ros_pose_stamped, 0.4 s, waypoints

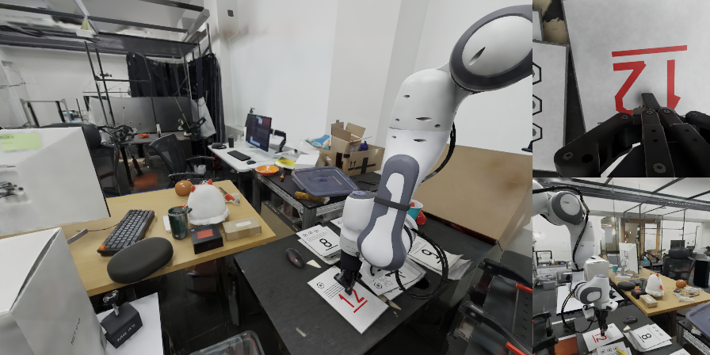R 469 48 19, -2 -1 -100, 18 98 -1, 0. Camera 241 588 615, 72 -60 -36, -64 -77 0
pose: {position: {x: 0.4685, y: 0.0483, z: 0.0195}, orientation: {x: -0.093, y: -0.996, z: 0.005, w: 0.010}}
gripper: {position: 0.0004}

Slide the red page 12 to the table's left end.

pose: {position: {x: 0.4699, y: 0.0497, z: 0.0074}, orientation: {x: -0.094, y: -0.996, z: 0.003, w: 0.002}}
gripper: {position: 0.0000}
